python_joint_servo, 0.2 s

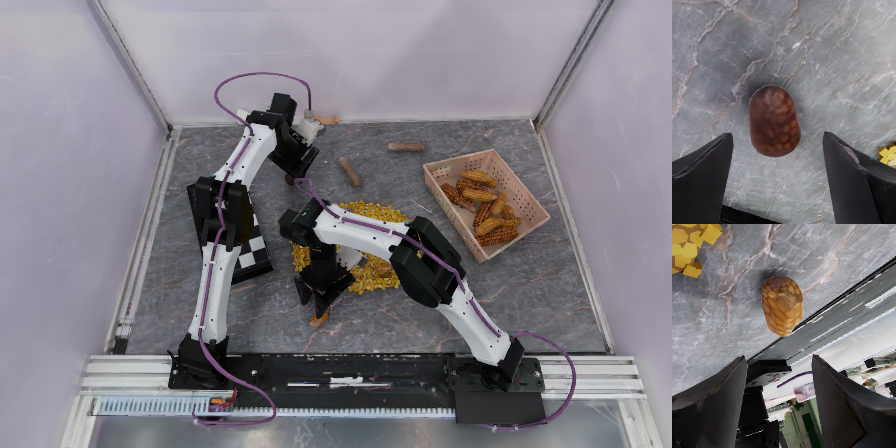R joints 57 134 110 -81 -20 102, 139 87 61, -41 -1 -91, -66 -69 30, 48. L joints -14 148 137 -59 9 27, 530 160 45, 29 -24 -93, -68 -73 -2, 62. Camera -153 0 959, 49 4 -87, 1 -100 -4
right.servo_j([1.002, 2.340, 1.927, -1.407, -0.348, 1.775])
right.gripper.move(0.048)
left.servo_j([-0.246, 2.575, 2.387, -1.034, 0.164, 0.474])
left.gripper.move(0.062)

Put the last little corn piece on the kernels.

right.servo_j([0.999, 2.344, 1.926, -1.407, -0.345, 1.775])
right.gripper.move(0.049)
left.servo_j([-0.231, 2.547, 2.382, -1.000, 0.173, 0.458])
